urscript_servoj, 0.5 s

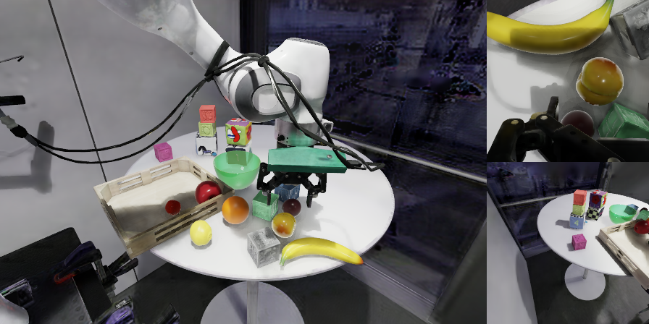R joints -8 23 -14 -111 9 133 -68, 575 -225 89, -1 1 -100, -67 74 1, 88. Camera 178 -490 459, 60 64 -48, 72 -69 -1
servoj([-0.1404, 0.3991, -0.2493, -1.9427, 0.1513, 2.3250, -1.1905])
rq_move(0)

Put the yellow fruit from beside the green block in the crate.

servoj([-0.1370, 0.3609, -0.2524, -1.9924, 0.1427, 2.3378, -1.1621])
